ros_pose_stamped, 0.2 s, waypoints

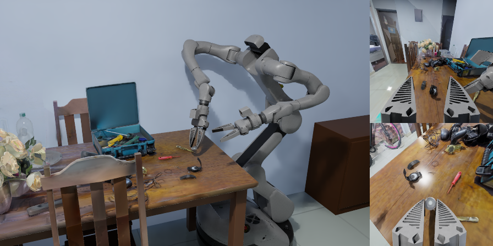R 417 71 77, 34 29 -89, 56 -83 -6, 35. L 360 255 204, 95 -10 -29, -10 -99 3, 114. Camera 1073 1679 850, -33 -88 -34, -94 35 0
right_pose: {position: {x: 0.4167, y: 0.0713, z: 0.0768}, orientation: {x: -0.933, y: -0.277, z: -0.209, w: 0.094}}
right_gripper: {position: 0.0349}
left_pose: {position: {x: 0.3604, y: 0.2554, z: 0.2037}, orientation: {x: 0.801, y: -0.030, z: 0.596, w: 0.042}}
left_gripper: {position: 0.1139}

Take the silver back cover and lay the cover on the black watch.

right_pose: {position: {x: 0.4197, y: 0.0928, z: 0.1024}, orientation: {x: -0.943, y: -0.249, z: -0.198, w: 0.098}}
right_gripper: {position: 0.0317}
left_pose: {position: {x: 0.3713, y: 0.2519, z: 0.2128}, orientation: {x: 0.788, y: -0.047, z: 0.610, w: 0.064}}
left_gripper: {position: 0.1137}
